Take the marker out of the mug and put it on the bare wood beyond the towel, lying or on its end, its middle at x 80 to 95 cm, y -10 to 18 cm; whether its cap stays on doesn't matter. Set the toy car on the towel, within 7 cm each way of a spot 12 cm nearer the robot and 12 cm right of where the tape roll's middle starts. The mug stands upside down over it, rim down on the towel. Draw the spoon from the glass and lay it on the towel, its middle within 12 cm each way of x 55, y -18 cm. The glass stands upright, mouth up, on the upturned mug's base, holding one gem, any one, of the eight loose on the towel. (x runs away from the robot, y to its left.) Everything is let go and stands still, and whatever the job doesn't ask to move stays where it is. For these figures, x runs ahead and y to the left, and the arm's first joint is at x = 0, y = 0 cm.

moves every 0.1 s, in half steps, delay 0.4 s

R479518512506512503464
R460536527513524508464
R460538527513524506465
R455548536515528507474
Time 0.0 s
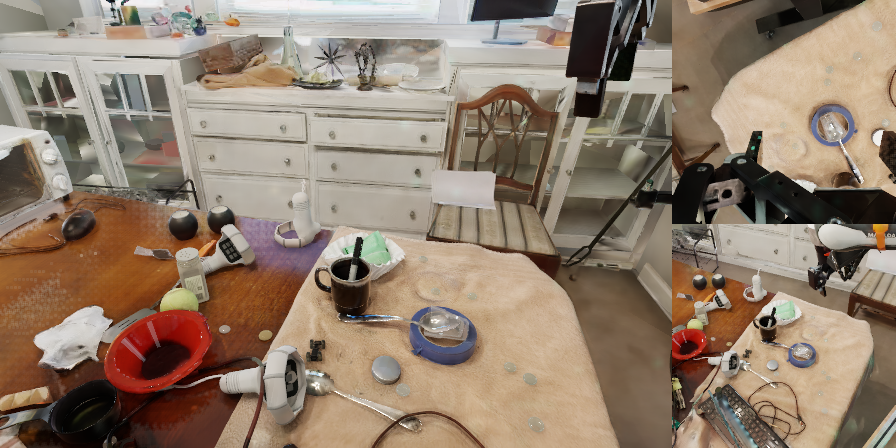C532 R569528350522597509431522431084e664460299

R447552543519534508483
R456542539517528507492
R454546540517530507500
R449548544519534508500
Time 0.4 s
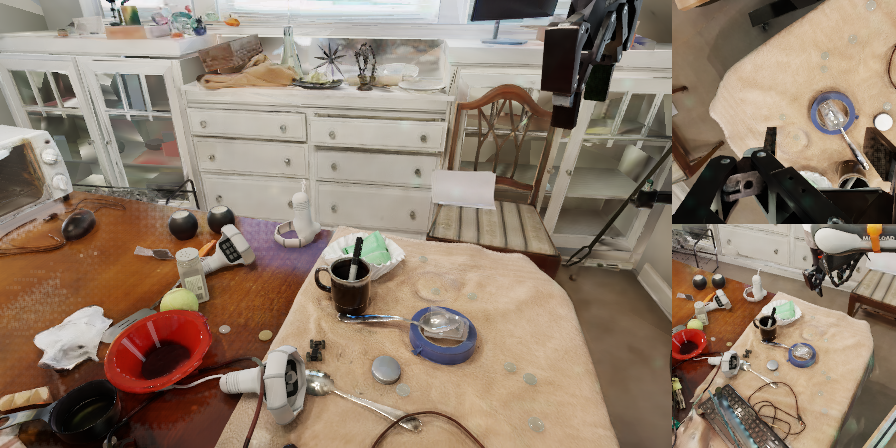C532 R563532353519598510424521439056e661460300

R458540539517530507500
R454546540519532508500
R449550544519534510500
R456540539517528507500
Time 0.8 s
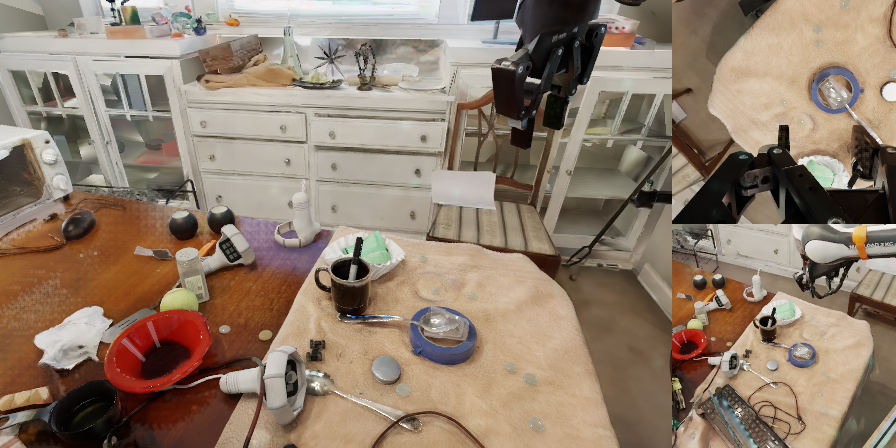C532 R555539358516597515414522454048e655459303

R452546540517530507500
R445548545519532510500
R448542541517530509500
R441546542515530509500
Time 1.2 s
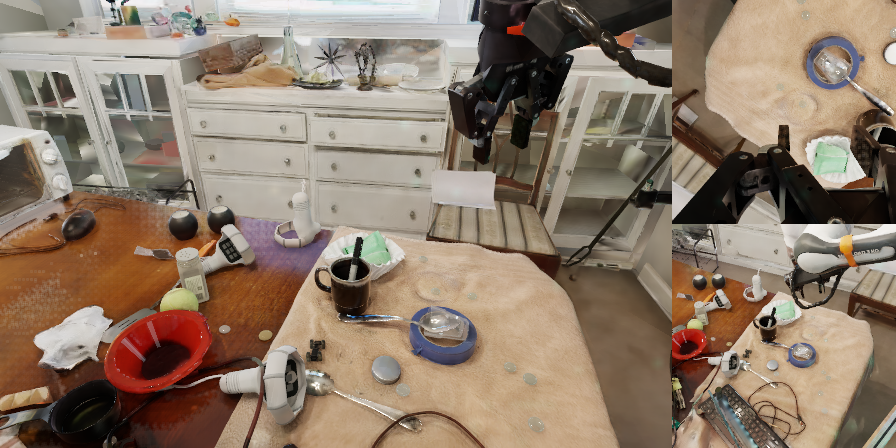C532 R549546363515597520407521469048e649458307

R437550545517532509500
R439546544515530509500
R435552545515530509500
R432554547515530509500
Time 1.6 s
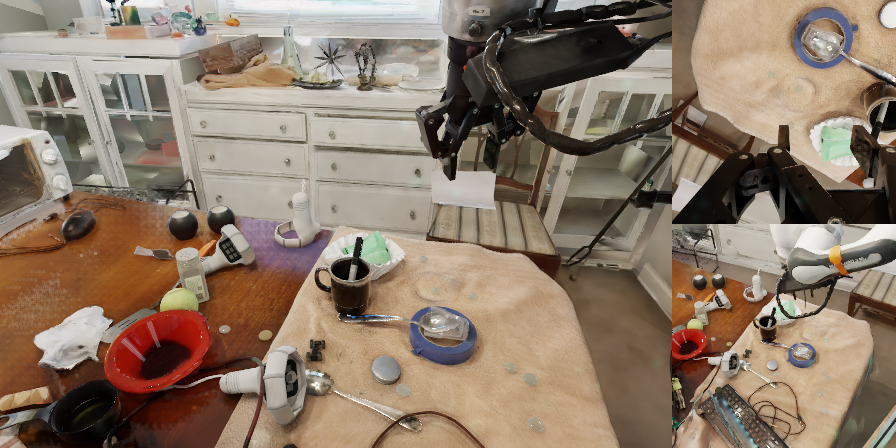C532 R542554367514596526403518485048e642459311

R432554547515530509500
R430560548515530509500
R428562548515530509500
R426564547515530509500
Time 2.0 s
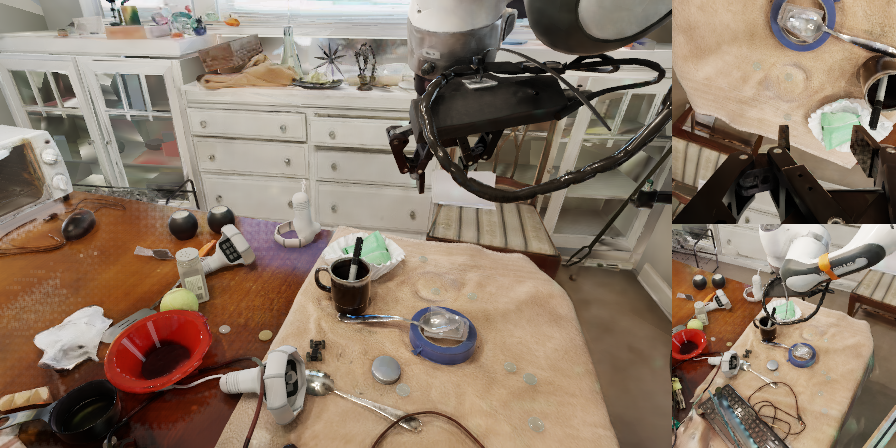C532 R535562373514594531401515501048e634460318

R425568545512528510500
R425568543512526510500
R430564540511524508500
R443550534509520506500
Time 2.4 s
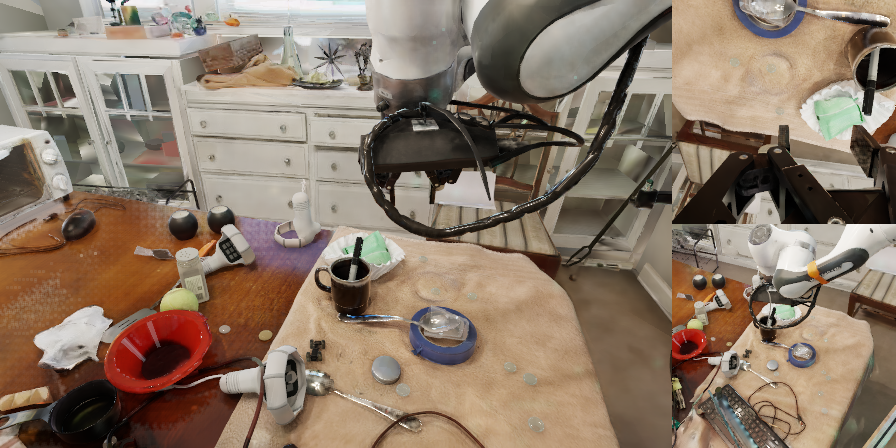C532 R527571379516592536402510517048e624464326

R449540531509516506500
R458530529508512503500
R465524526508510503500
R469520523508510503500
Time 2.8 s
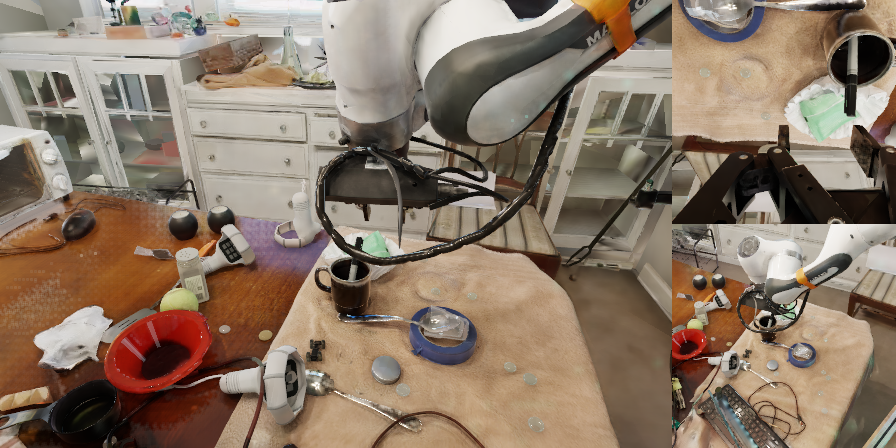C532 R518581384516591538404505529048e614470333

R474516522506508501500
R478514518506506501500
R480512519506506501500
R483512517506506501500
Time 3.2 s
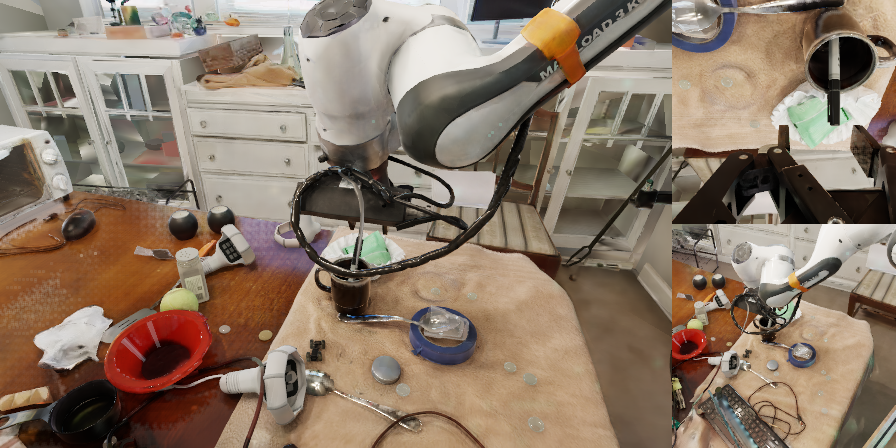C532 R514586386516590540406502534048e609474337

R483510517506506501500
R485508516506504501500
R488504512
R492500511
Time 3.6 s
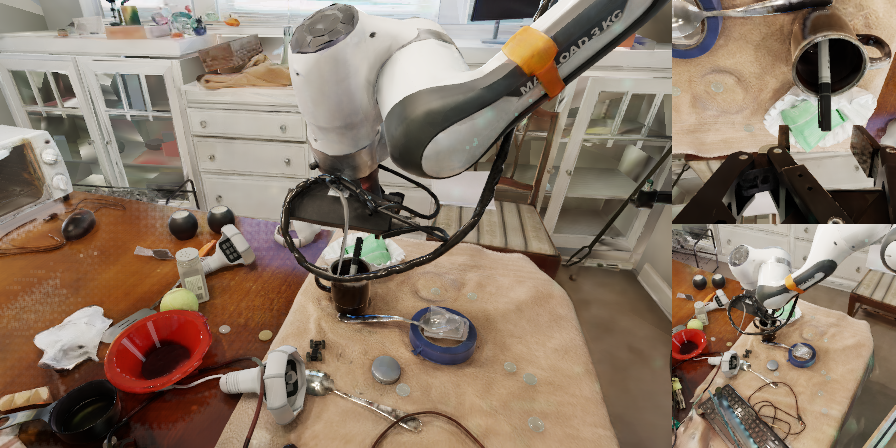C532 R512589388517590540407501536048e606476338

R492496509
R494496509
R494496509
R497498508
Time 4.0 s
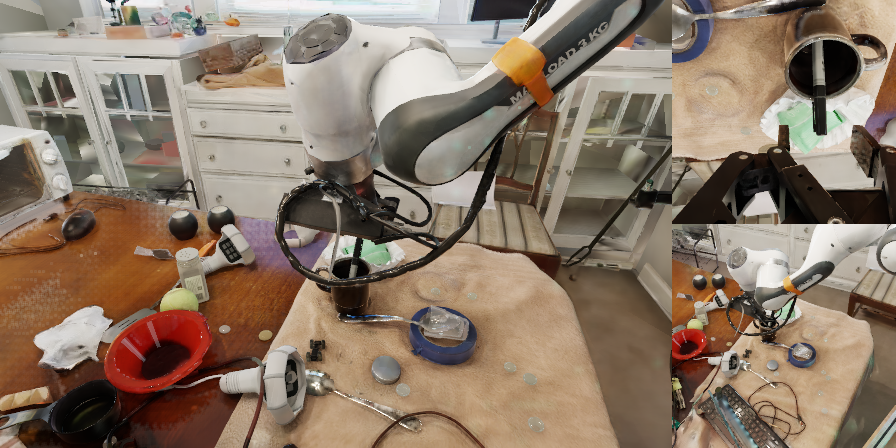C532 R511590388517590541407500537048e605478339

R497498506
hold
hold
hold
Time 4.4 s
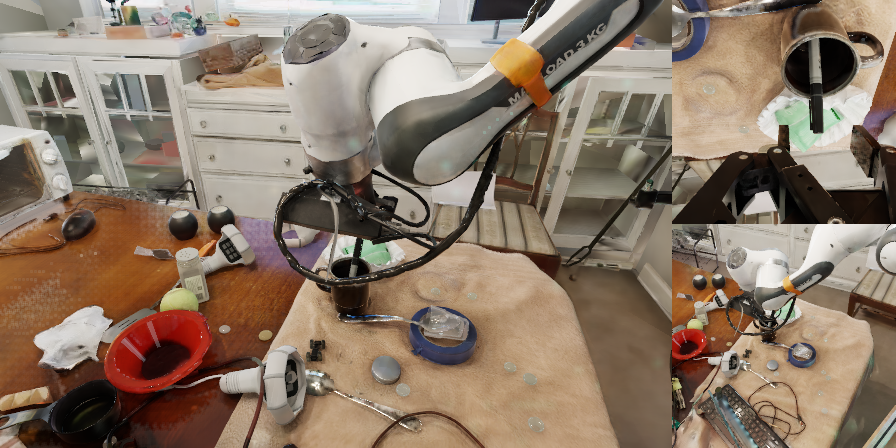C532 R510590389516589542407499538048e604478339

hold
hold
R504522511
R504540521498502498500
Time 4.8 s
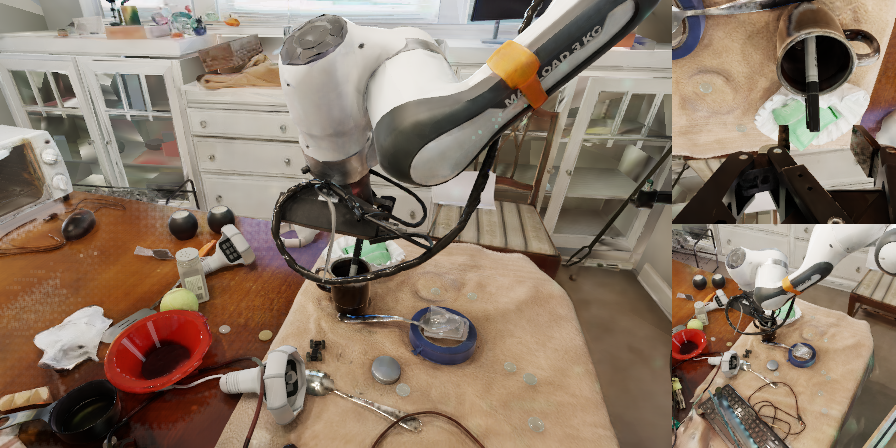C532 R509590390517589542407499538048e604478339

R505552527
R500544522
R495540517
R491532515
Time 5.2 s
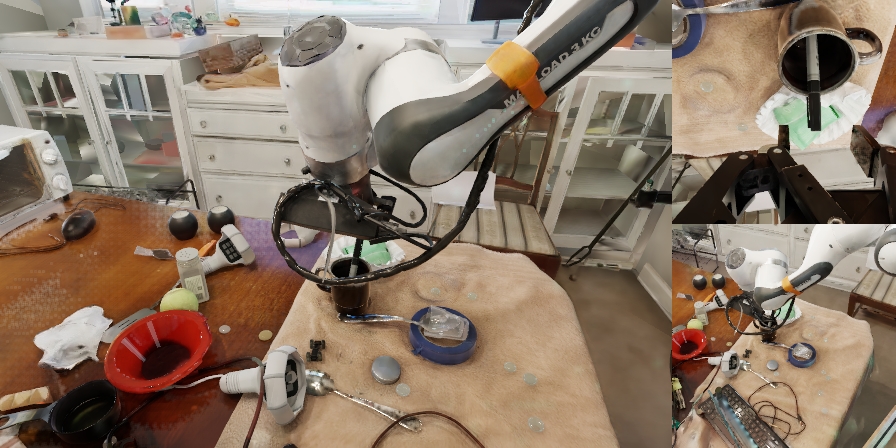C532 R510591391518589543408500538048e603479339

R492528513499498506500
R494526511499498506500
R494524511499498506500
R496522509
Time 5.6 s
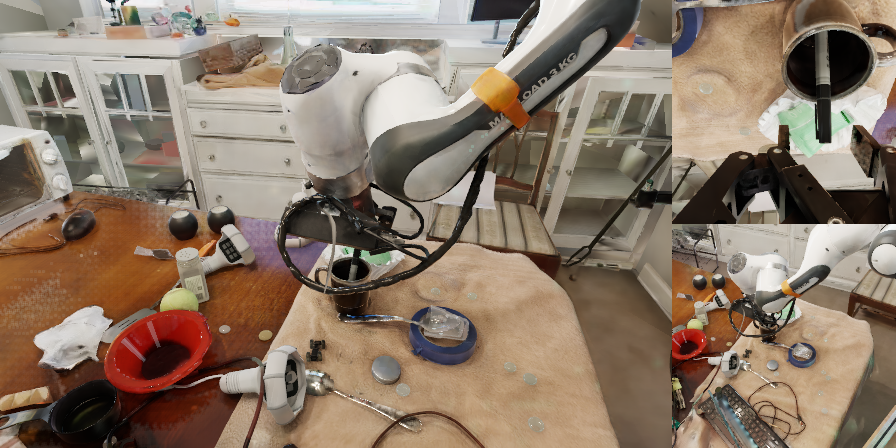C532 R512598394520588542408502539048e601482341

R496522509
R496520509
R495518507
R495512503
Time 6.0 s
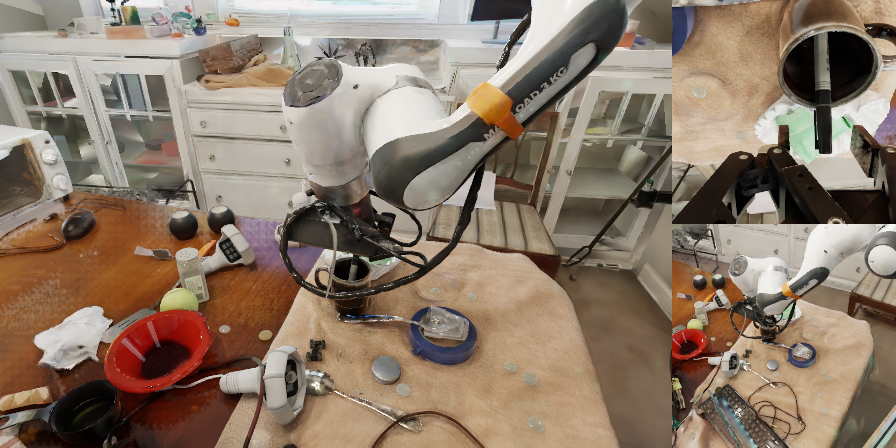C532 R512601396520588542408502539048e600483342

R494508501
R494504501
R494504501
R494504501
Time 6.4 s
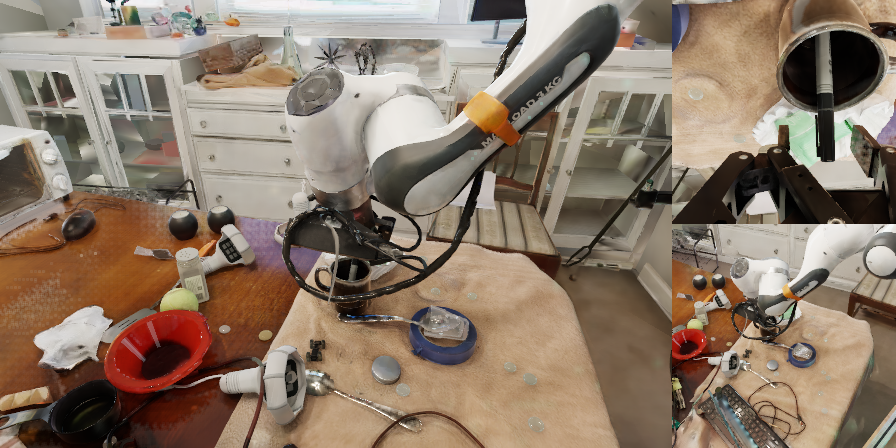C532 R512603397520588543408502539048e600484343

R496504501
hold
hold
R504502499
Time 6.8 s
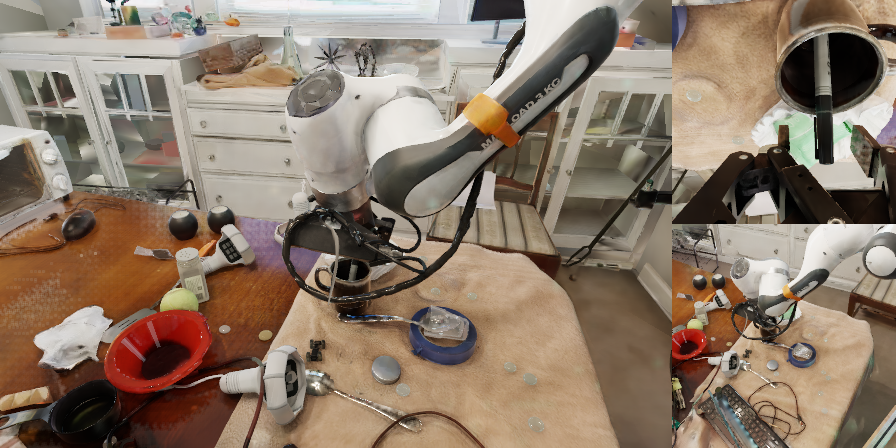C532 R511603397519589542408501539048e599484343

R505500497
R505500495
R503500494
R503498496
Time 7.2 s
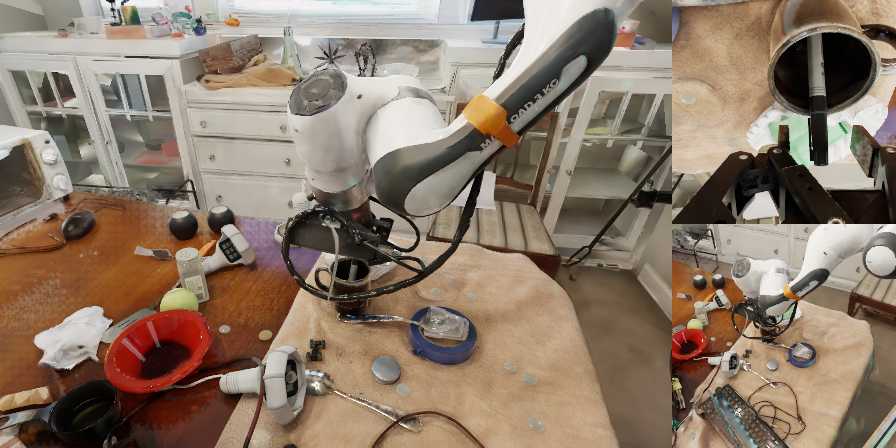C532 R511604397518589542408500539048e600484343

R503496496
R502496498
R502496498
R502496498
R502496498
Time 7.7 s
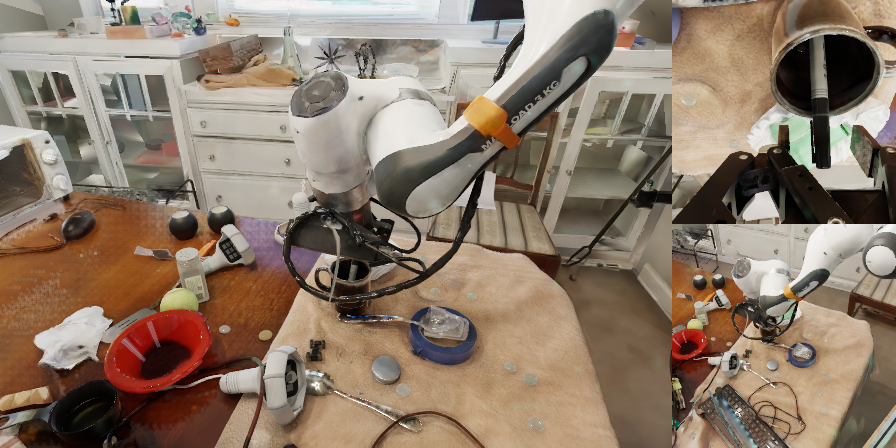C532 R511604397518589542408500538048e600485344

R502496500500500500460
R502496500500500500460
R502496500500500500460
R502496500500500500464
R502498498500500500472
R500500498500500500481
R500500498500500500489
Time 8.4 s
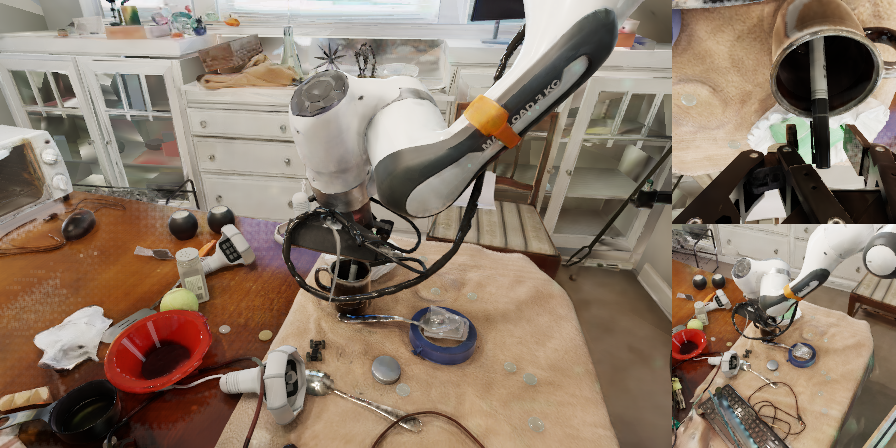C532 R511604397517589542408500539028e600484344

R500502500500500500489
R500502500500500500489
hold
hold
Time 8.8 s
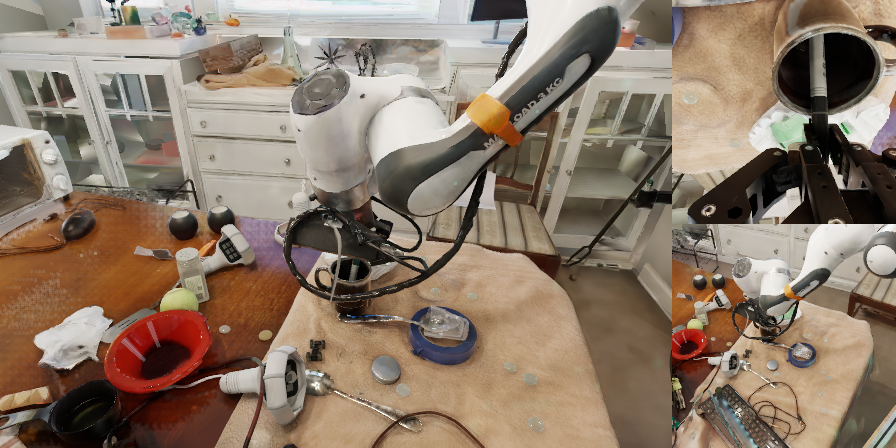C532 R512604397518589542408500539011e601483343

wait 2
R501460506498504502490
R504420513495506505490
R507376520492510509490
R510346520488514510490
R499376518481522515490
R481418515474528520490
R461478511469532523490
R449520513467532524490
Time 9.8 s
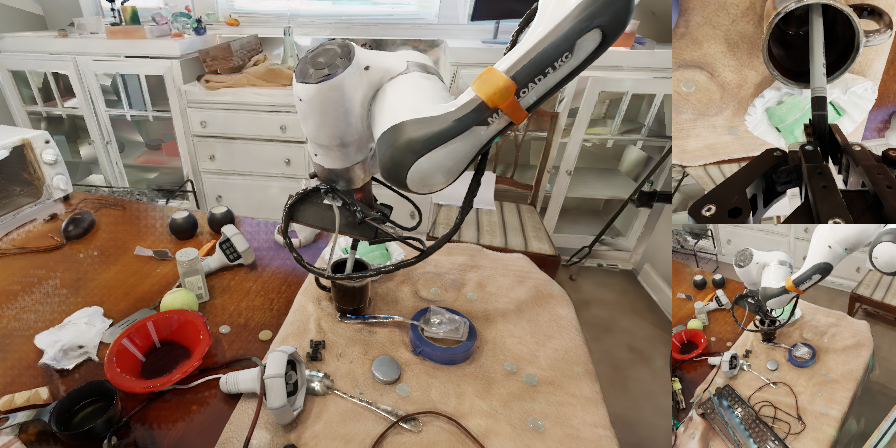C532 R511591400514590540409496542011e604480342

R437544513464534528490
R424554514466536530490
R417556517466538532490
R414556517466538532490
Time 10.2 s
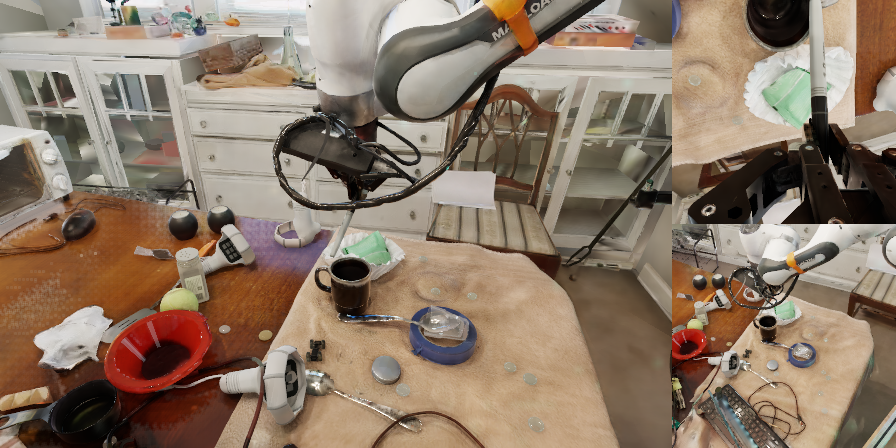C532 R510580402509595529417491555011e609477343

R413558519465540534490
R413558519465540534490
R413566521465540534490
R413572521465540534490
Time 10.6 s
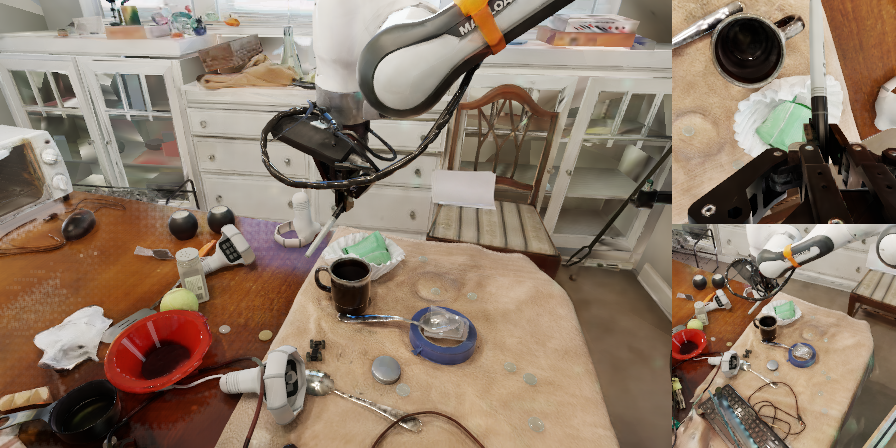C532 R503587404498599514429488570011e607481348

R413580519468538533490
R415588519470536531490
R426578517473530526490
R432582516476524520490
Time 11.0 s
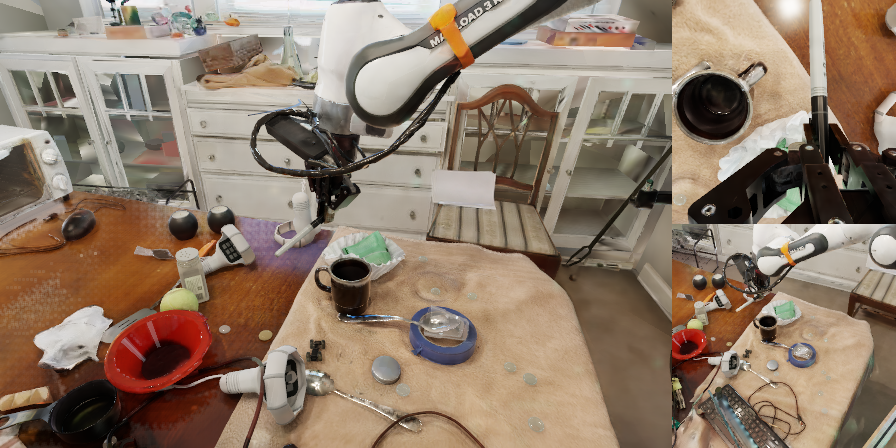C532 R494595407483598501446489583011e605488355

R436584515478522518490
R438584515481520517490
R445574514483518515490
R451568513485514514490
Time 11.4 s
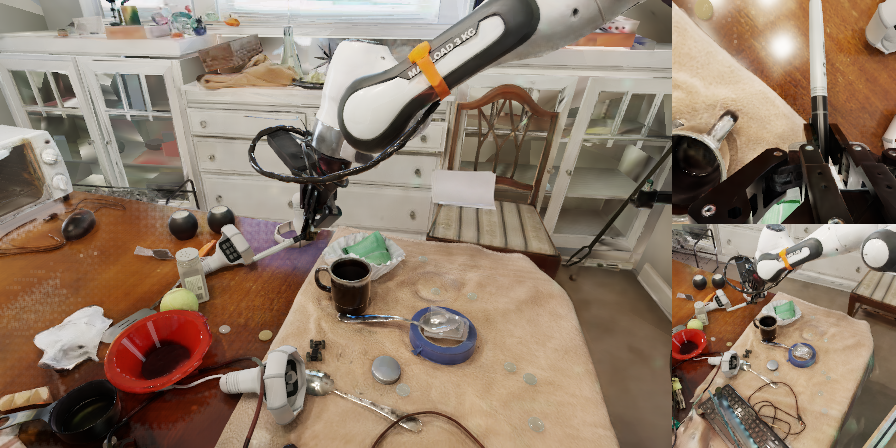C532 R486606409470595494459493591011e602498361

R455558512488512512490
R461550511488510510490
R466544510490510508490
R468538508491508506490
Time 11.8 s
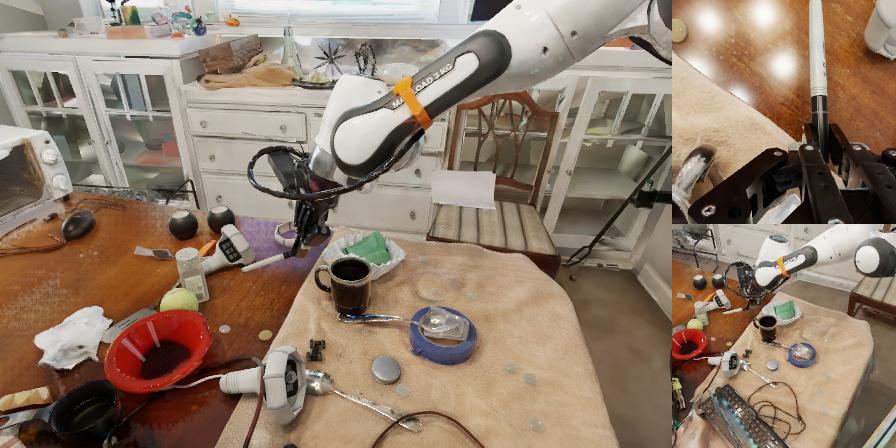C532 R481617410464593491466496594011e599506365

R472534507493506507490
R473532505493506505490
R473530505493506505490
R475532505493506505490
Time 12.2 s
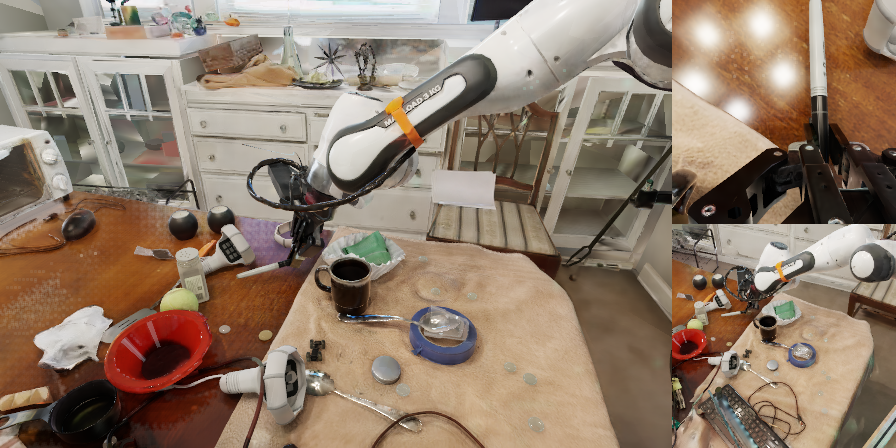C532 R478623411461591490469497595011e597512367

R475530504493506505490
R477526502493504505490
R477520502493504503490
R479516502495502503490
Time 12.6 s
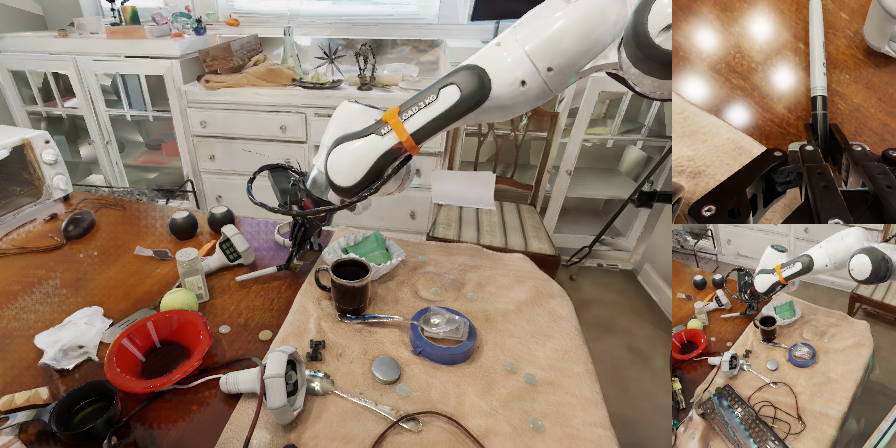C532 R477625411460591490471498596011e596515368

R482514501495502503490
R482514499495502503490
R484514499
R486512501
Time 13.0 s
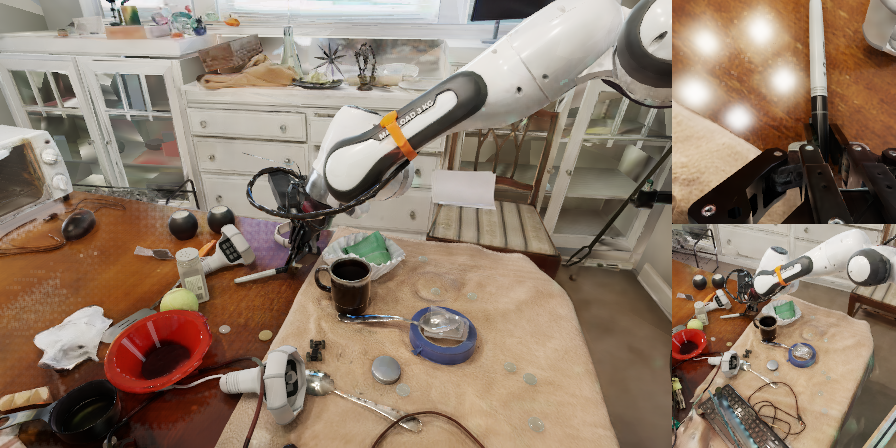C532 R477627412459591489472499596011e596517368

R489508502
R493504503
hold
hold
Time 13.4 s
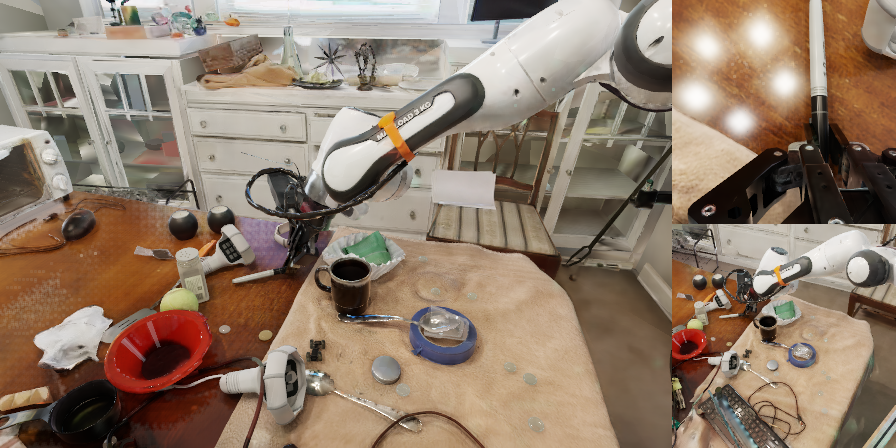C532 R475628411458590488473500596011e595518368

R504498501
R506498499
R506500499
R506500499
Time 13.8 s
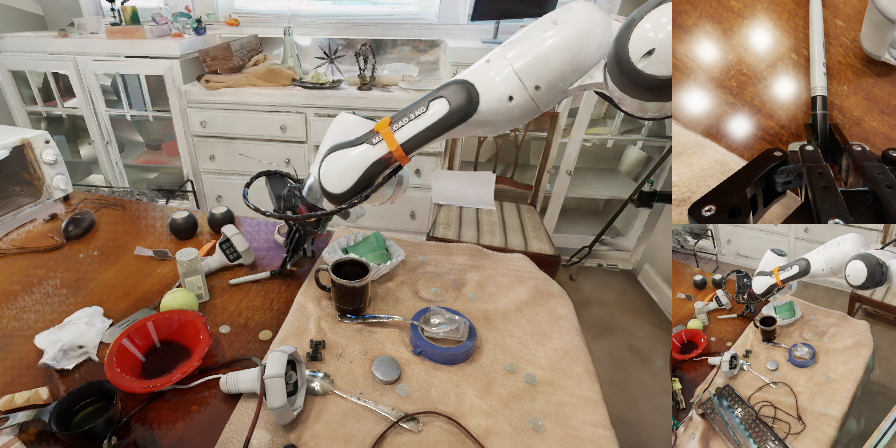C532 R474629412457589488473500596011e595520368

R506500499
R504498501
R504498499
R504498499
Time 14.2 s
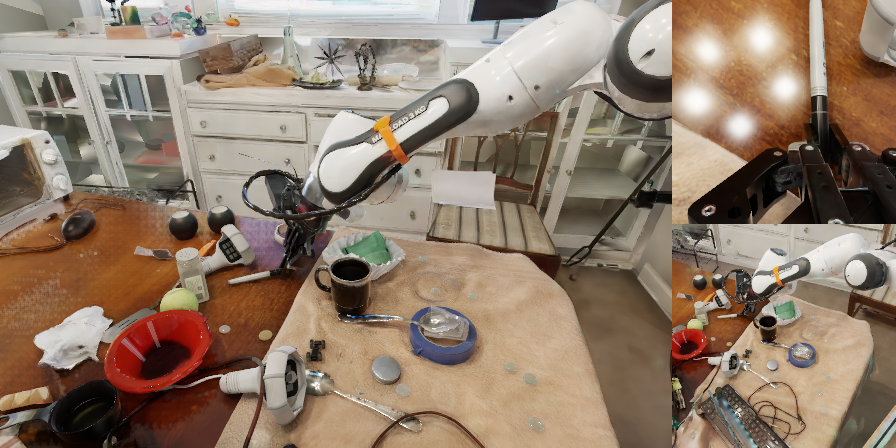C532 R474628412457589488472500596011e595520368

R502498498
R502496498
R502496498500500498537
R502496498500500498537
R502496498500500500536
R502498498500500500528
R504500499500502500520
R504502499500500500512
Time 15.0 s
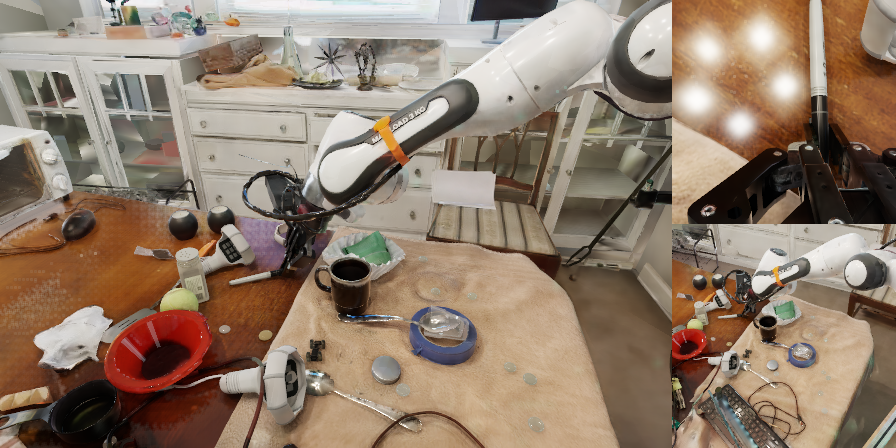C532 R474629412458590488472500596020e594520368

R504502499
R502502498
hold
hold
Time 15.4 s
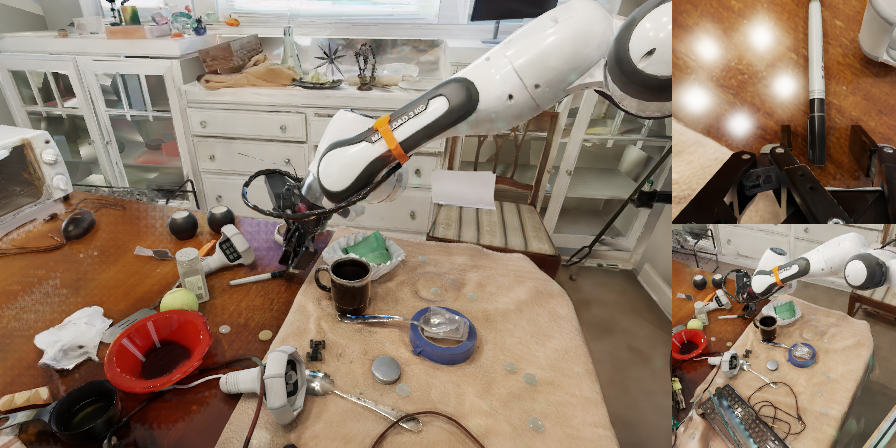C532 R474628412458590488472500596049e594520368

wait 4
R509462504
R518426503
R521392486500486498500
R525374464501472494500
R525380440499460492500
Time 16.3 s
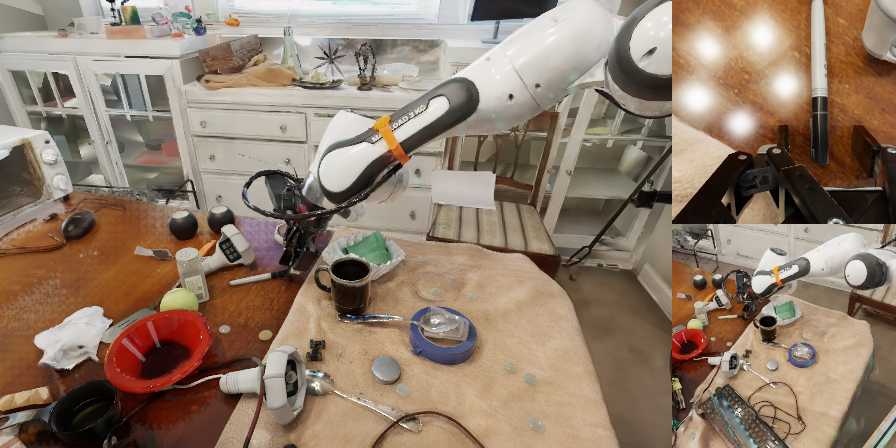C532 R474628412458590488472500596049e595518367

R524392425501452492500
R525414419501450492500
R527430420503448492500
R529444420505448493500
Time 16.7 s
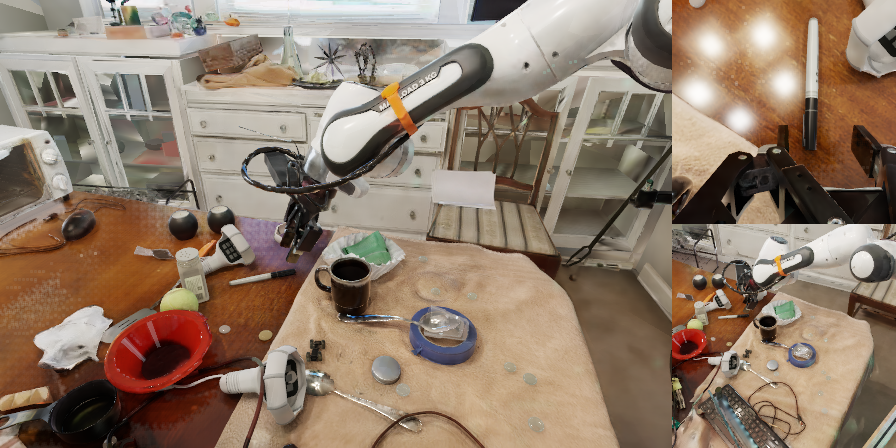C532 R477612410460591486463499593049e598509366

R531452422508446491500
R533460421508446491500
R533468419510446492500
R536478417509446494500
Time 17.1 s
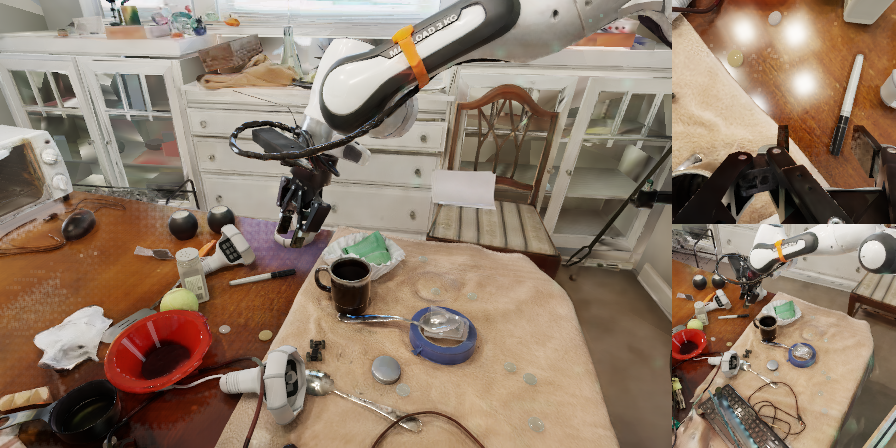C532 R479599398468592477442500581049e601499362

R538486415511446494500
R529492442509462496500
R531502445509462496500
R531510441509460496500
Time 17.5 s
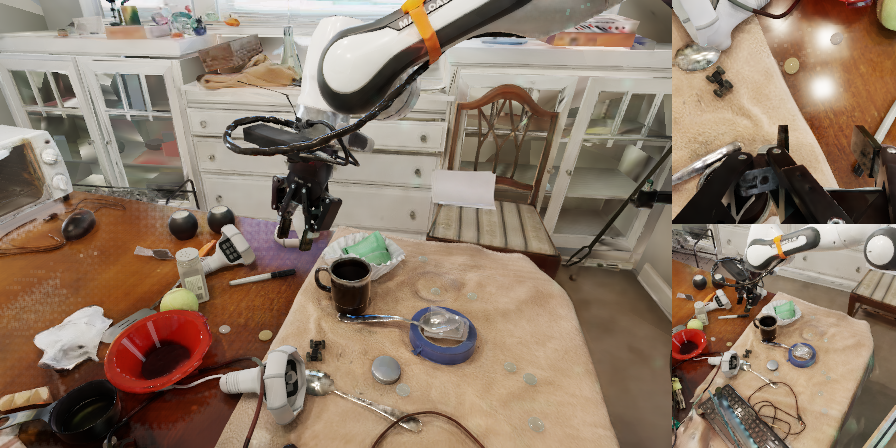C532 R483594384478594473422500563049e603494359

R523510453509466498500
R519526451509466498500
R516536456510468500500
R514542458510468500500
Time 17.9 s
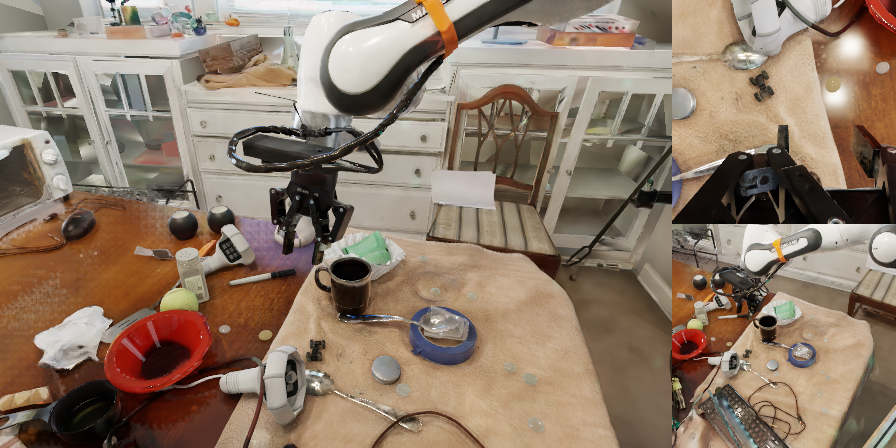C532 R488594374486595471411501546049e604490356

R505532470508476501500
R497530481508482503500
R489528492507486505500
R486528497507488505500
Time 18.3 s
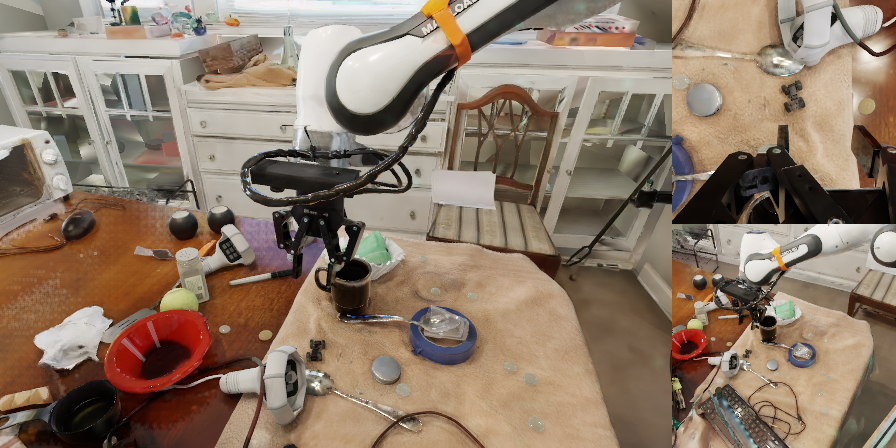C532 R493600365493596471405502532049e604489355

R482528499507490505500
R480528500505490505500
R477526502505492505500
R475526504505492505500
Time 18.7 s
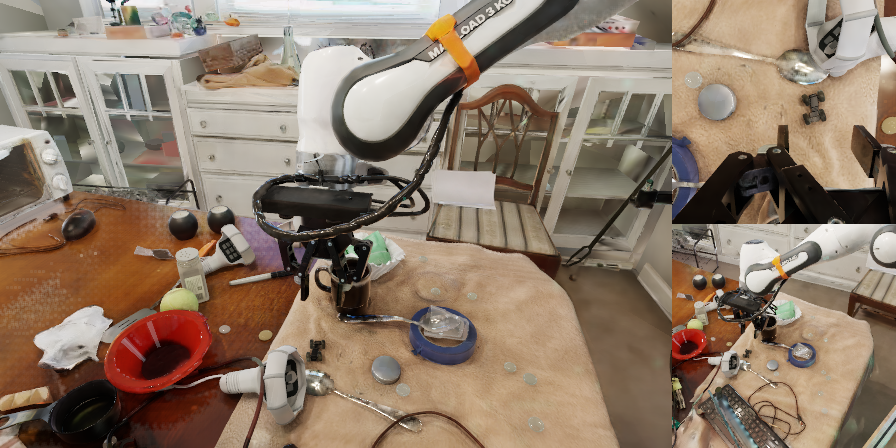C532 R496604361495596472403503525049e603489355

R475526504505492505500
R475526504505492505500
R475522505505494505500
R474516507505494505500
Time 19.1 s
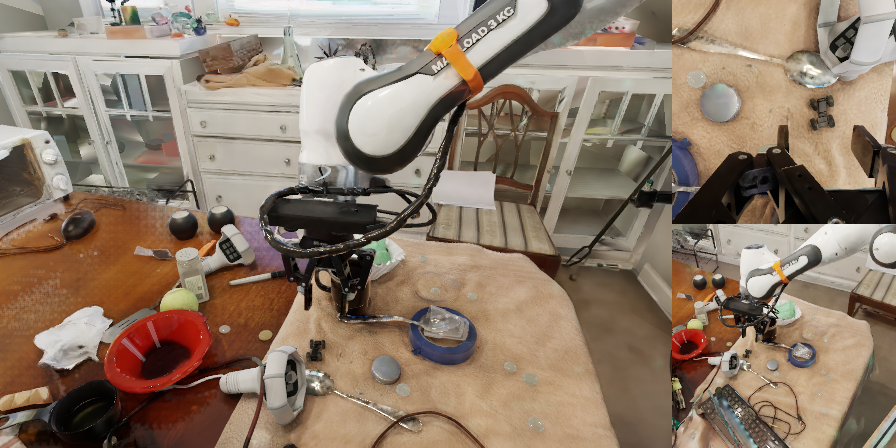C532 R497607360496596472403503523049e603489355

R472512509505496505500
R472508511505496505500
R472508511505496505500
R472508511505496505500
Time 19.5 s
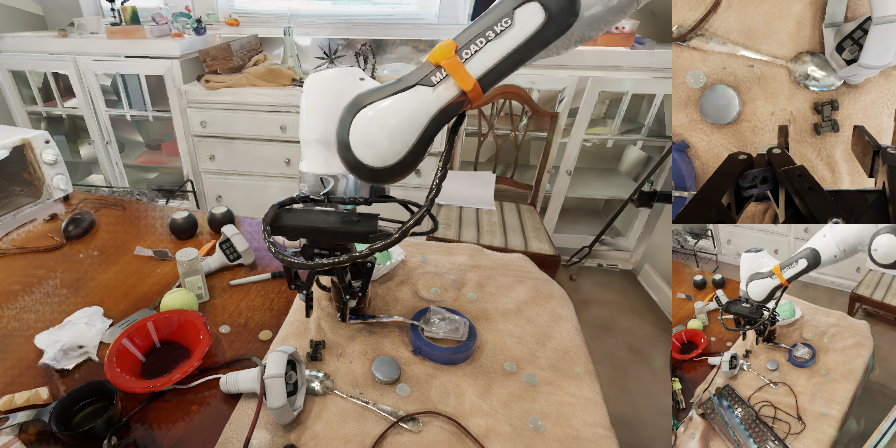C532 R497610359497596472402503521049e602490355

R474508509
R478506508
R483502505
R489500504
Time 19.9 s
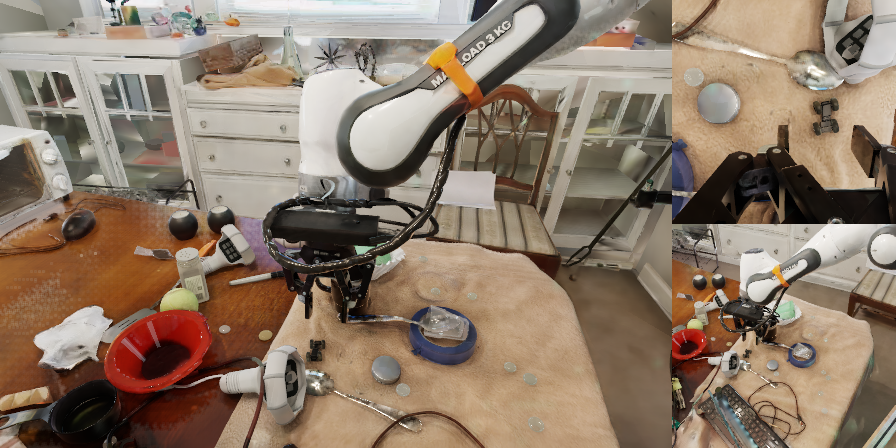C532 R496610359496596474402502520049e602490355

R496498501
hold
R504498499
R506498499
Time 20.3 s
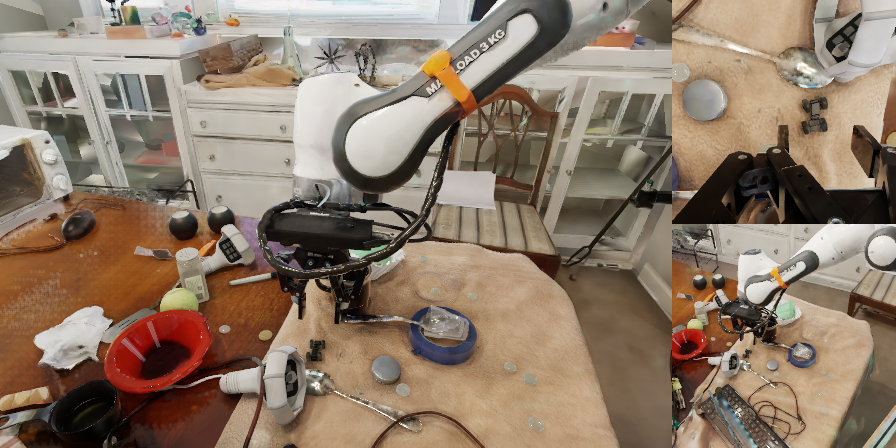C532 R493611360495597475402500519049e601492355

R506498499
R506498499
R506498499
R506498499
R506498499
R504498499
R504498499
R504498499
R502498500
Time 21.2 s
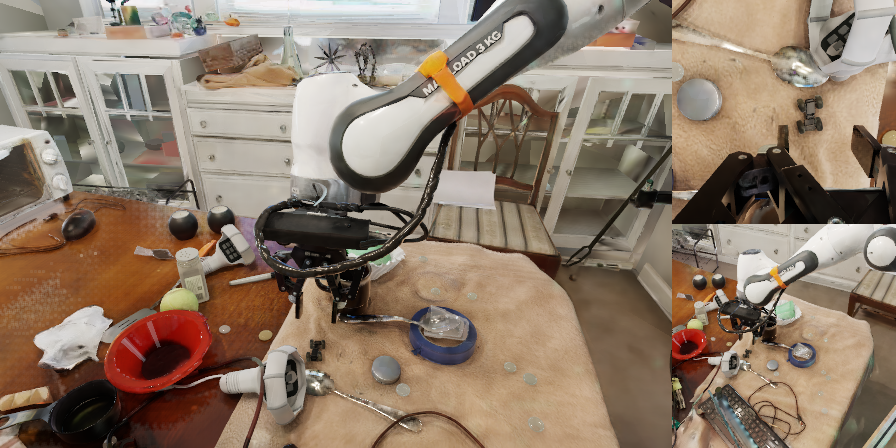C532 R493611360495597475402500519049e600493356

R501522496
R498540491
R496556489
R494550489
R488550490
R485544493
R485540495
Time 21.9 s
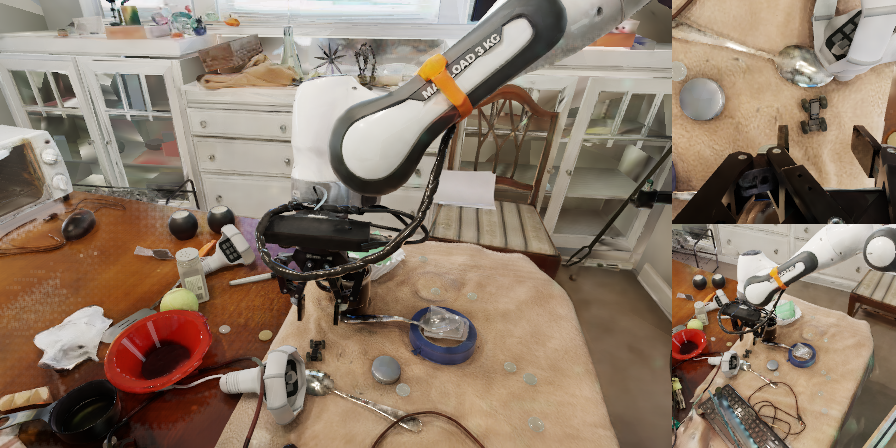C532 R494614360497597474402502518049e600493356

R485538495
R485534495
R485532495
R483530495
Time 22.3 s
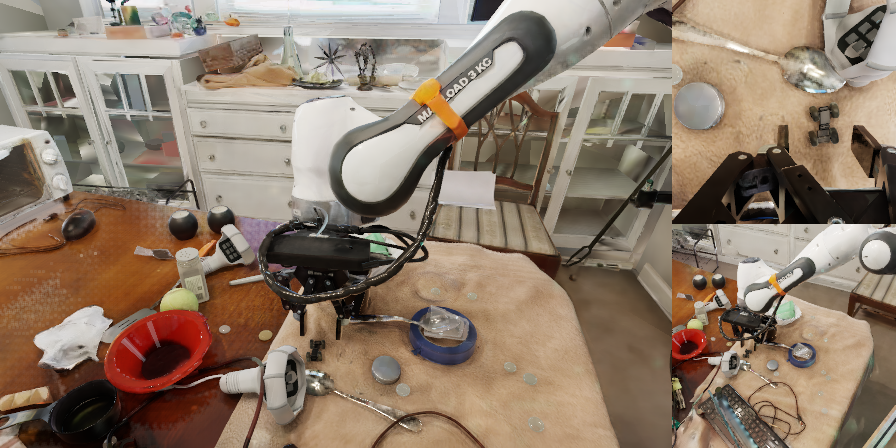C532 R495619358498597474402502518049e598496356

R483530495
R482526497
R484520499
R484516501501504504500
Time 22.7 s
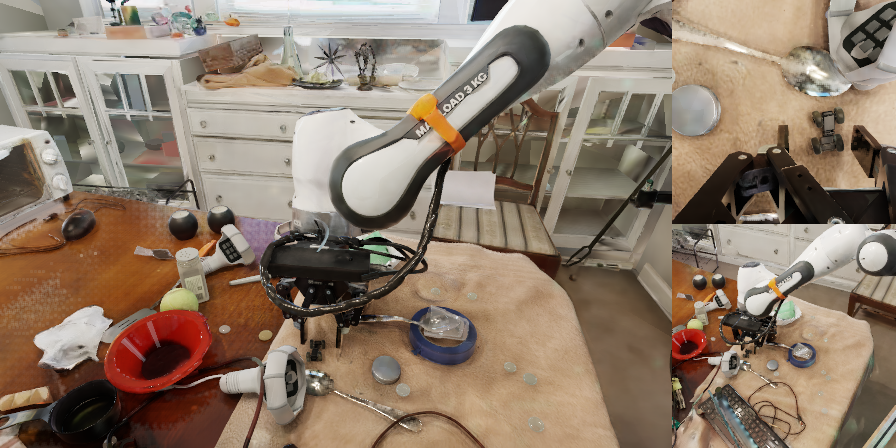C532 R495623358498597474402502518049e597498356

R484512501501504504500
R484512501
R484512501
R486512499
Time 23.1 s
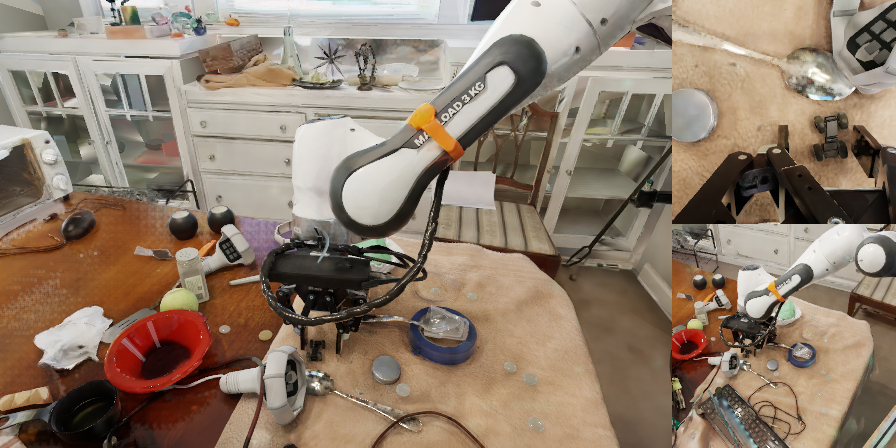C532 R495624357498597474402502518049e596498356

R490508500
R494504501
R496500501
hold
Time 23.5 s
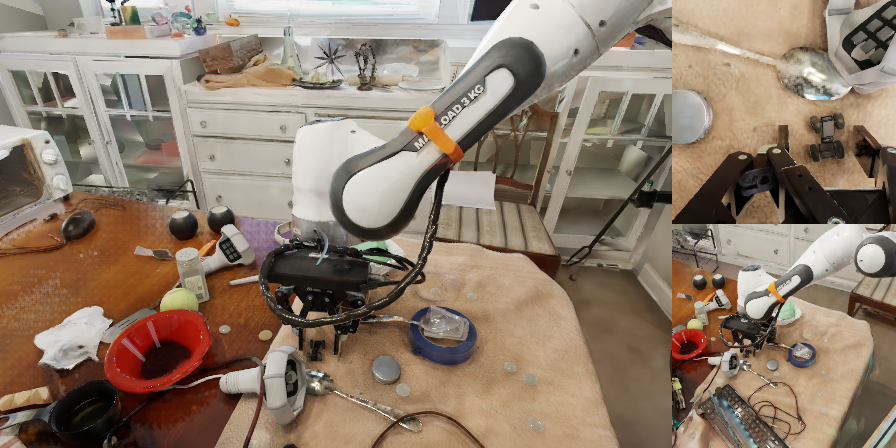C532 R493625357496597475402501519049e596499357

hold
hold
hold
hold
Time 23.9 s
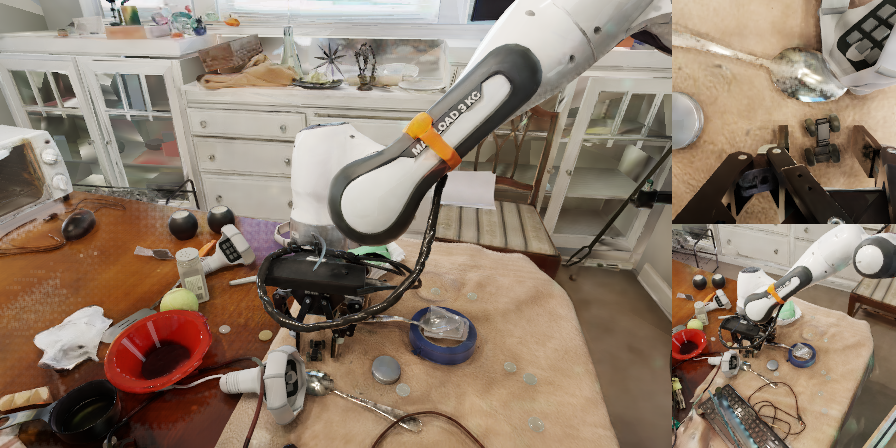C532 R492626357495597475402500519049e595500357

R502500500500500500460
R504500501500500500460
R504500501500500500460
R502500500500500500463
R502500498500500500471
